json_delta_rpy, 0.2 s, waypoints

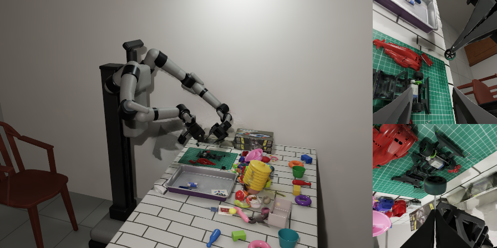R 415 -32 122, 31 50 -81, -69 71 17, 1. L 451 47 99, -35 -88 -31, -74 6 66, 44. Camera 908 -1657 834, -32 88 -34, 94 34 0

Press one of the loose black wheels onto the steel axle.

{"right": {"position": {"x": -22.2, "y": -0.9, "z": -9.6}, "rotation": {"roll": -10.2, "pitch": 3.8, "yaw": 7.7}, "grip": 0.00}, "left": {"position": {"x": 0.0, "y": 0.5, "z": -0.1}, "grip": 0.50}}
